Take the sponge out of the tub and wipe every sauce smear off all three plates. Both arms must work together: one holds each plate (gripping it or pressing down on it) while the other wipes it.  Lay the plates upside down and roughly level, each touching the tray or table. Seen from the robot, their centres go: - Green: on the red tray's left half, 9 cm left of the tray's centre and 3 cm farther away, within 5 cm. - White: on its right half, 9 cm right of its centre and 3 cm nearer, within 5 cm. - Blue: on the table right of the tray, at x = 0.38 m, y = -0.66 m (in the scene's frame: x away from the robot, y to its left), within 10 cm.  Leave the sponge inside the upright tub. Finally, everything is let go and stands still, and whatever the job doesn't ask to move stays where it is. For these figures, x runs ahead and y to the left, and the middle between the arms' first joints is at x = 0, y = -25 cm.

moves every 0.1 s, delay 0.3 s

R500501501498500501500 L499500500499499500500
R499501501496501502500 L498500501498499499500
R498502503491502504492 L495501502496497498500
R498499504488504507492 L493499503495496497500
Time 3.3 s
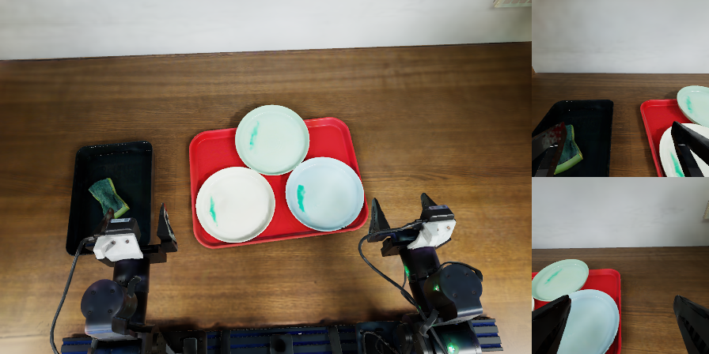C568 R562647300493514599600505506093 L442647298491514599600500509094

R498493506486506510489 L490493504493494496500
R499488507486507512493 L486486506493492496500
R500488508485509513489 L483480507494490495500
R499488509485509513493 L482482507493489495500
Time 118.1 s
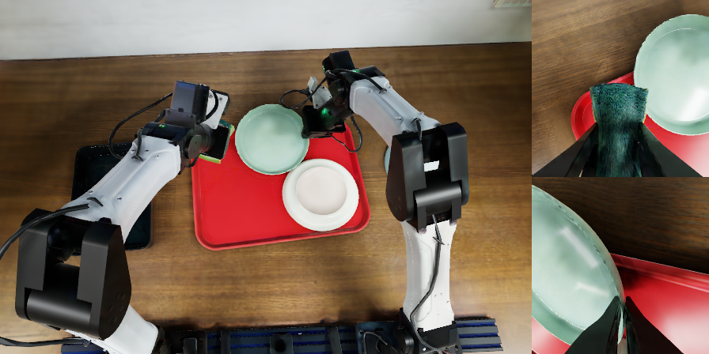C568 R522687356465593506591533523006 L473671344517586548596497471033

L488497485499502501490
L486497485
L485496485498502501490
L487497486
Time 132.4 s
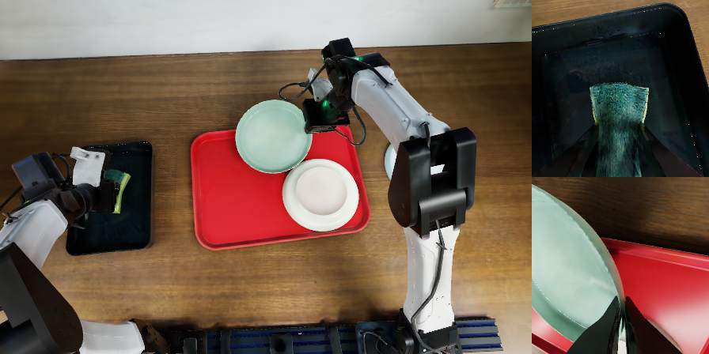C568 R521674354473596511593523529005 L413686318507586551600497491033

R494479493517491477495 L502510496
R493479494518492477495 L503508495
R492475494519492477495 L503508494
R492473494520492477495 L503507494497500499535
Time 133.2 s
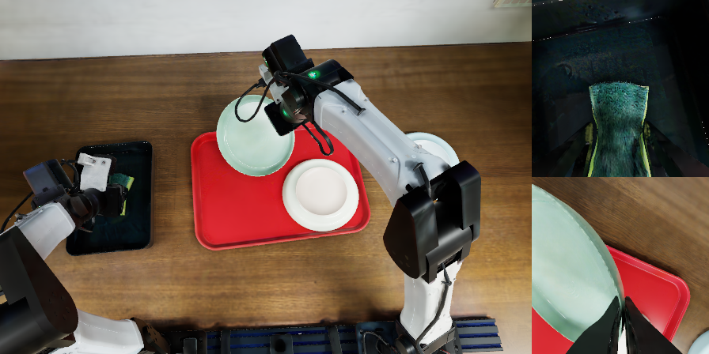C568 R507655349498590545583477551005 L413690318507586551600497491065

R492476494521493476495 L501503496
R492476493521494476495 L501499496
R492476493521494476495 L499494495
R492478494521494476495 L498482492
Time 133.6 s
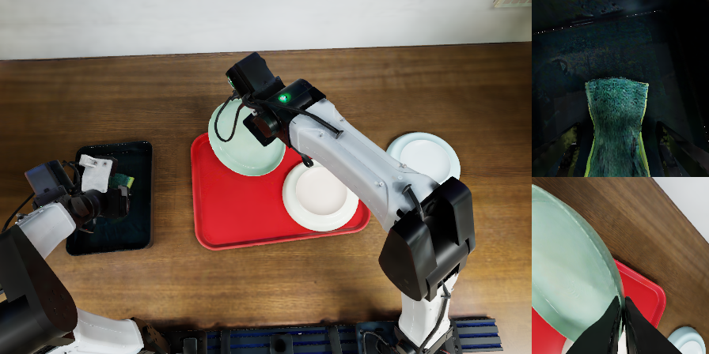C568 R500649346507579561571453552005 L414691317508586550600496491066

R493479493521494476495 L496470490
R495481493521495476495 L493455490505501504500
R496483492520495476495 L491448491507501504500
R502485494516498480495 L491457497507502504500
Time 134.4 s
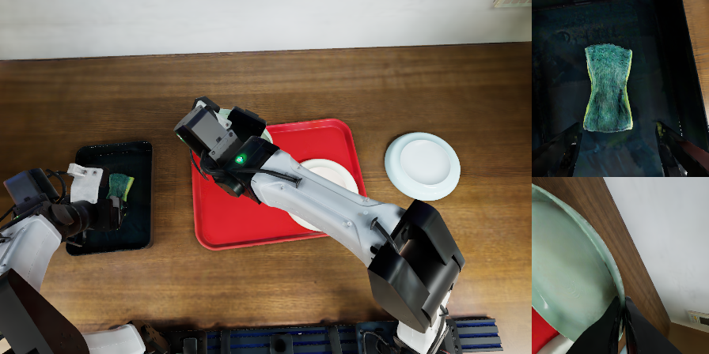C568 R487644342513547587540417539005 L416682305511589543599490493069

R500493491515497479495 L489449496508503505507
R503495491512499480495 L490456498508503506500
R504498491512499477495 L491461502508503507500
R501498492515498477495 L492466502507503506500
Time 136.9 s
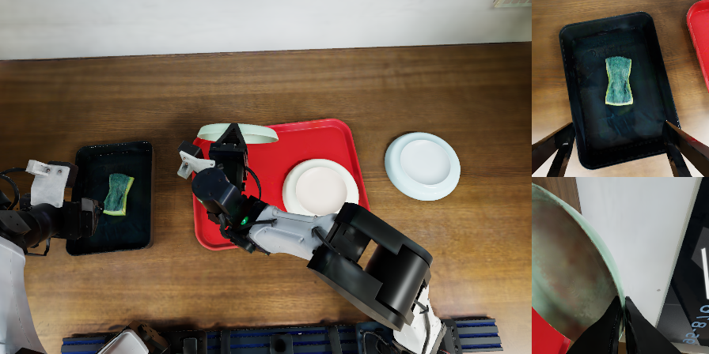C568 R481650337506504600499400504005 L412660300508586550600496491078

R501503500
R501503500
R501502500
R500502500
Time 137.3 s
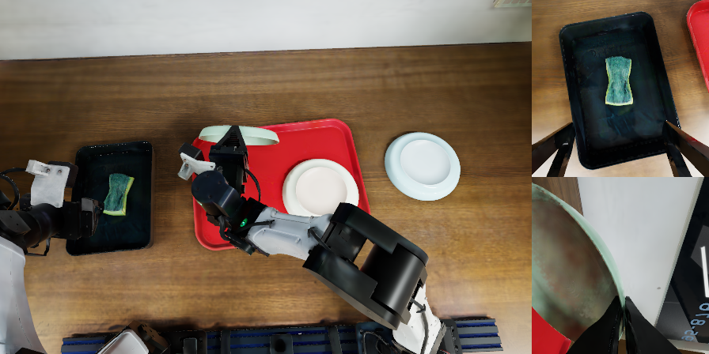C568 R481650337508503600499400503005 L412660300508586550600496491078

R500502500
R500502500
R500502500
R500502500
R500502500
R500502500
R500503497499500499509
R500505495
R499509487
R498513479
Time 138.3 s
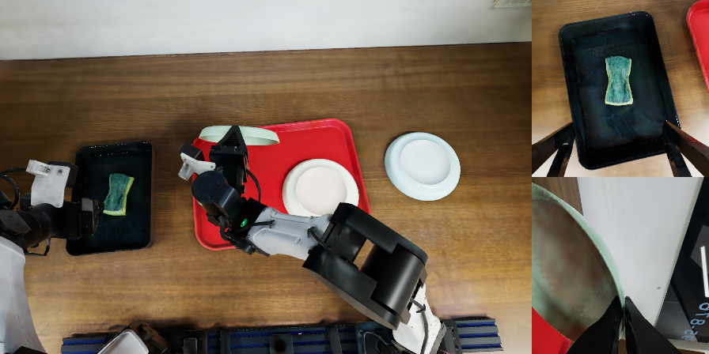C568 R481650337508503600499400503005 L412660300508586550600496491078

R497518470499499500514
R497523466
R497524467501500501496
R498519470503502504495
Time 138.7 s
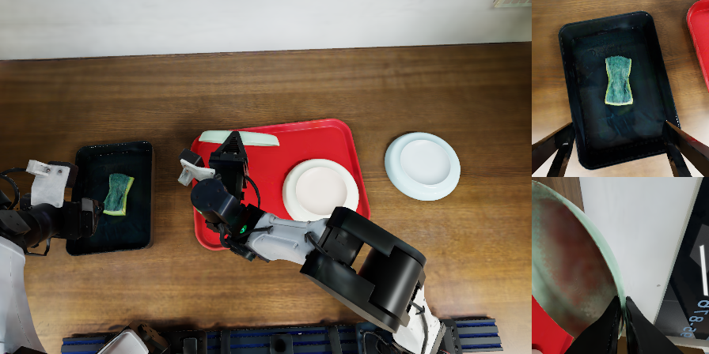C568 R481653331508503600496400503012 L412660300508586550600496491078

R499519473503502504500
R498526474
R499524479499501502506
R499523483497501503500
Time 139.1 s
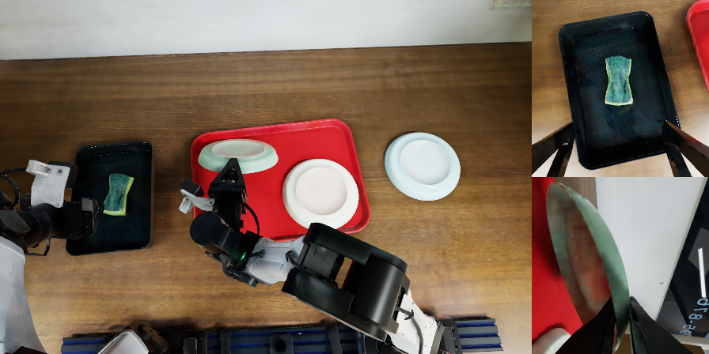C568 R480662320507502600496400502014 L412660300508586550600496491078

R499520488492502506516
R498516491488502510514
R493503497486504520518
R482487502486505531512
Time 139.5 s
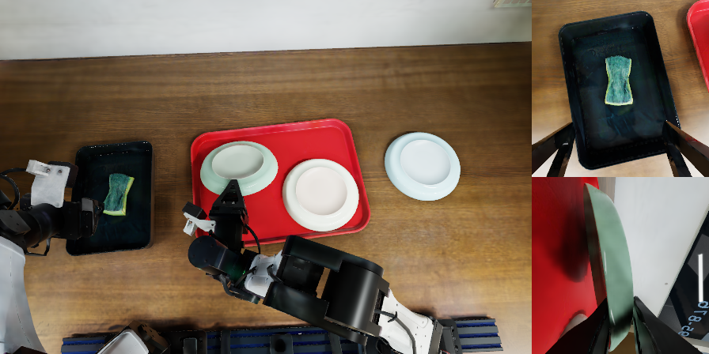C568 R482676313507509599481402510026 L412660300508586550600496491078

R480490504484504531514
R479491506482504531508
R479490507479504527508
R480490507477504525500
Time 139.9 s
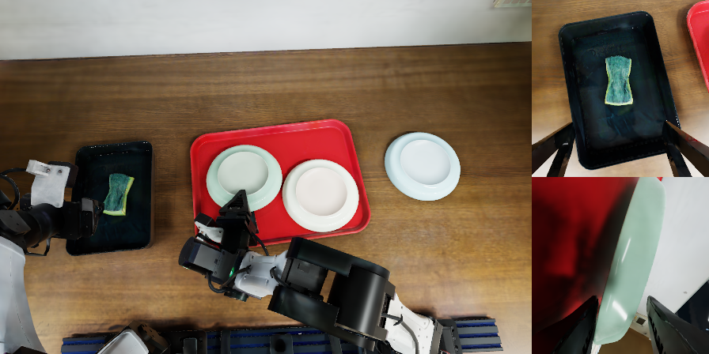C568 R485685310513528595478407531048 L412660300508586550600496491078

R480492506475503523500
R481494504474503521500
R480494499473502520500
R480495494472502519500
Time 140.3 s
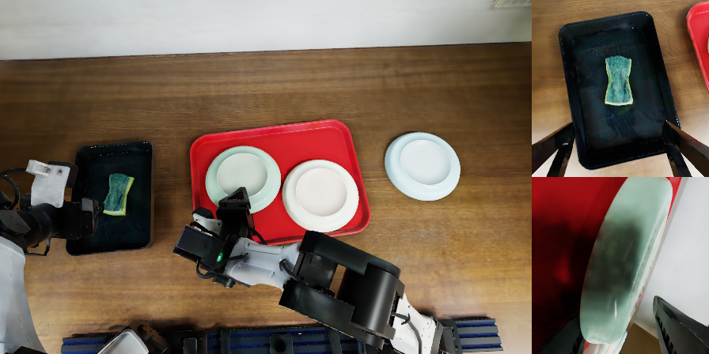C568 R485685311515549586488414550056 L412660300508586550600496491078

R479495490472502518500
R479495489471502517500
R480496492471502516500
R481496497472503516500
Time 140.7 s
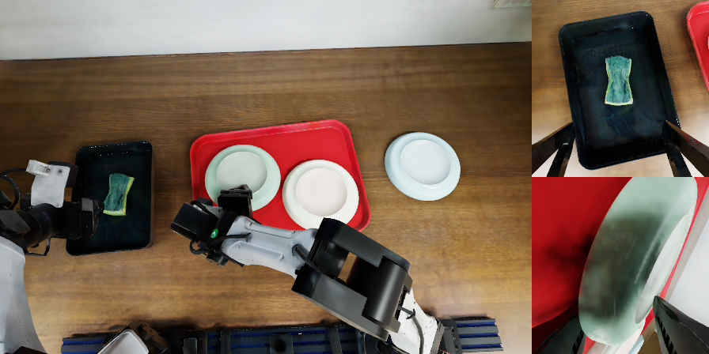C568 R485687311515569571494429571056 L412660300508586550600496491078

R483496503475504514500
R485497504477503512500
R485496503482502510500
R485494503487501510500
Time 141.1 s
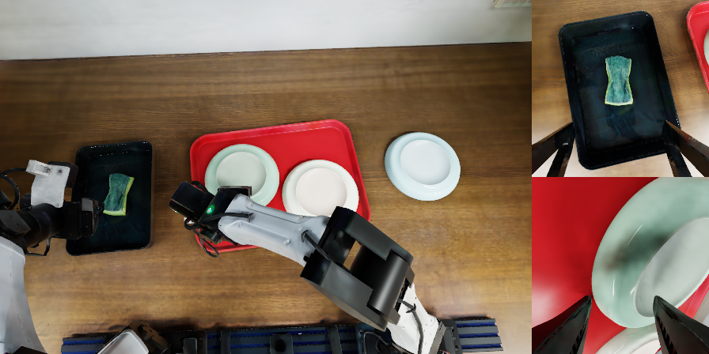C568 R483688308512588546501453588056 L412660300508586550600496491078

R487494502492500508500
R490495501494500507500
R491495501496500506500
R491495501496501506500
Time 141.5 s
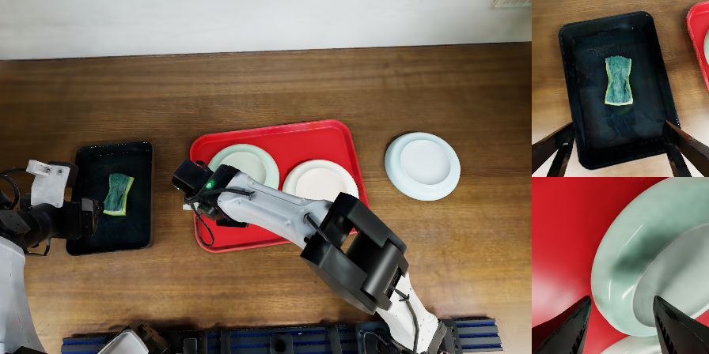C568 R482688309509593534504465594056 L412660300508586550600496491078

R491496501496501505500
R493496502497501504500
R496496502499500503500
R498497502
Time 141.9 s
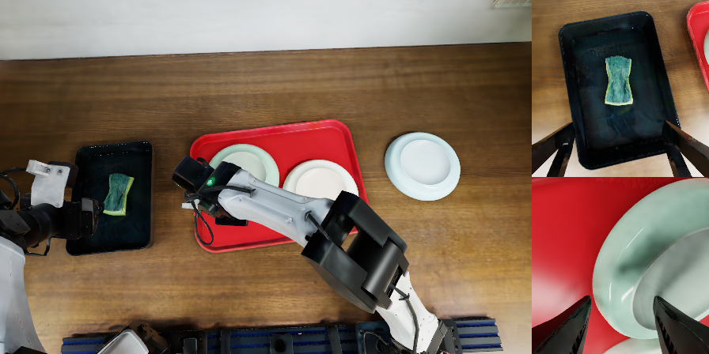C568 R481687308507595531505468595056 L412660300508586550600496491078

R499497502
R499497502
R499497502
R499497502
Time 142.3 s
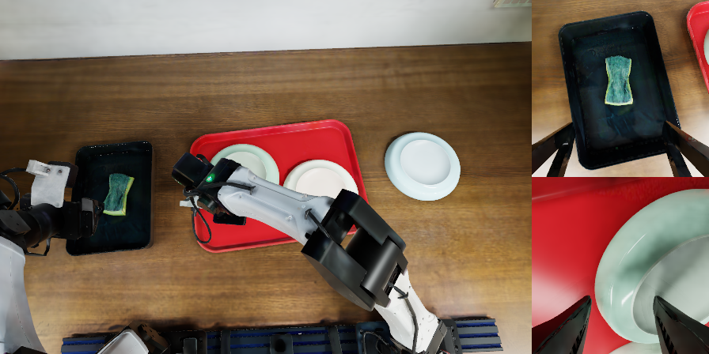C568 R480687309505595530505470595056 L412660300508586550600496491078

R500497502
R500497501
R500497501
R500497501
R500497501
R500497501
R500498501
R500498501
R500498501
R500498500
R500498500
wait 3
R500495500
R500493501
R499483501
R498474502
R495456500502501502513
R494443497502501503513
R494439495503500503514
R494442494503501504508
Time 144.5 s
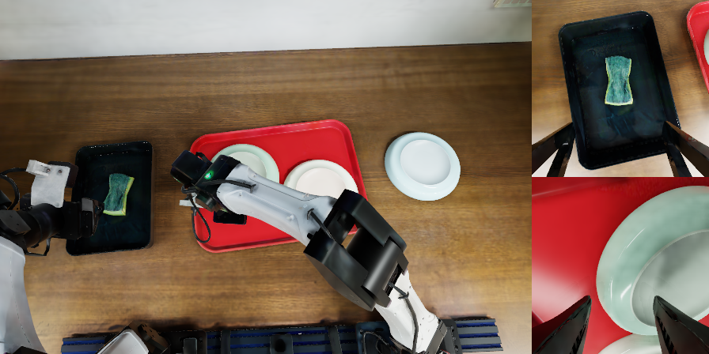C568 R481683308507596528505472596062 L412660300508586550600496491078

R494458493502501503507
R494471493
R494485494
R494492495
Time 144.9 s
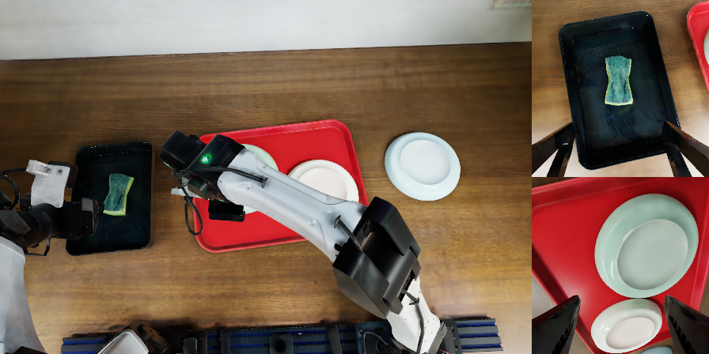C568 R481664308506596529506471595078 L412660300508586550600496491078

R495495495
R495497495
R496497495
R496497495
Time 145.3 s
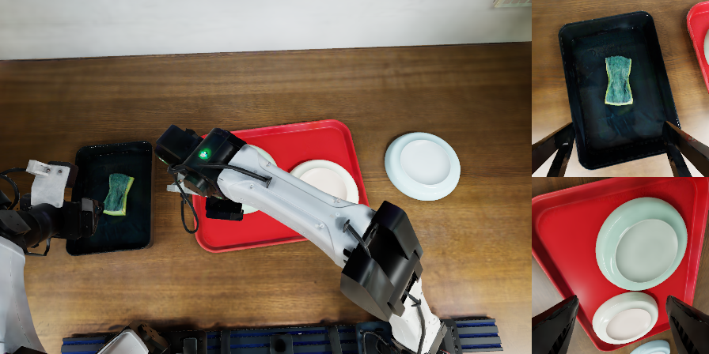C568 R481661307505595529507470595079 L412660300508586550600496491078

R496497496
R498498498
hold
hold
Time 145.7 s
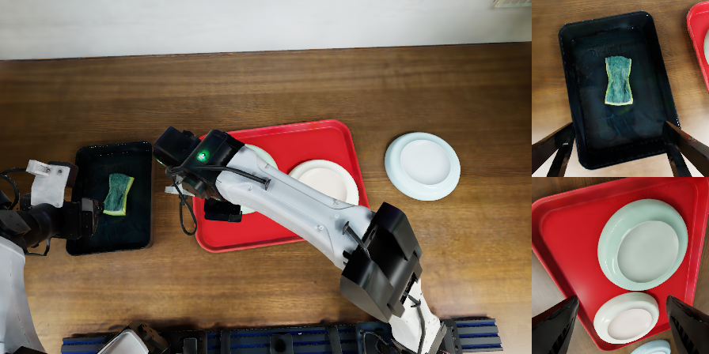C568 R480661306505595529506470595079 L412660300508586550600496491078

hold
hold
hold
hold
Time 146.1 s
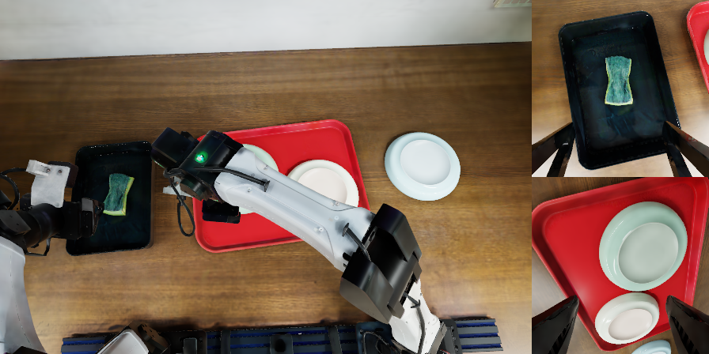C568 R479660306504595530507470595079 L412660300508586550600496491078

hold
hold
hold
hold
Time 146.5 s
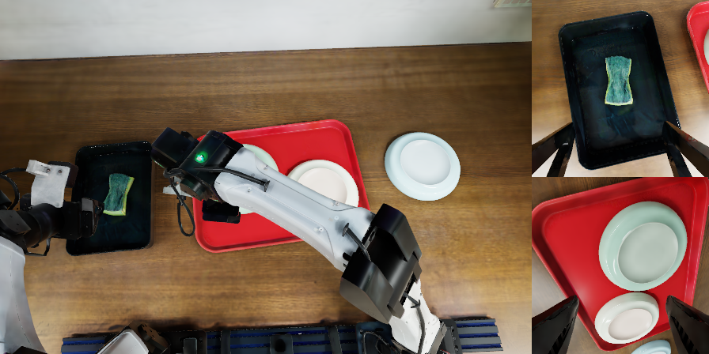C568 R479660306504595530507470595079 L412660300508586550600496491078

hold
hold
hold
hold
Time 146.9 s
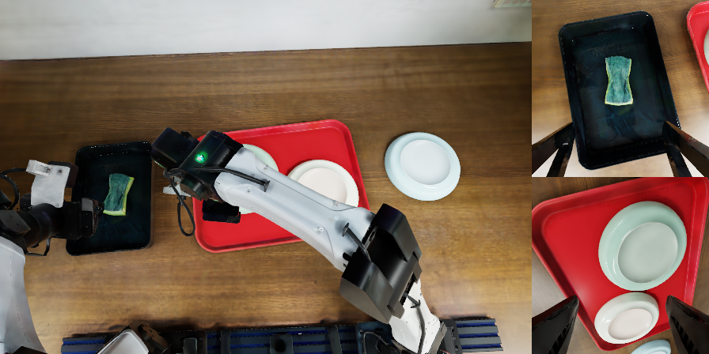C568 R479660306505595530507470595079 L412660300508586550600496491078

done
